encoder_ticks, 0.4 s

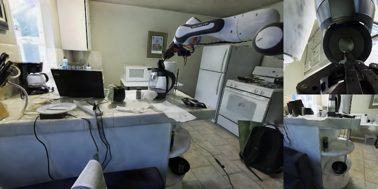R joints -7 34 7 -63 9 139 -22, 883 -14 298, 68 15 -72, -23 97 0, 1. Camera 44 669 337, 82 -50 -28, -51 -86 5
1968,2431,2123,1329,2156,3634,1803,1

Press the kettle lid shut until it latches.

2000,2574,2110,1535,2126,3581,1851,0
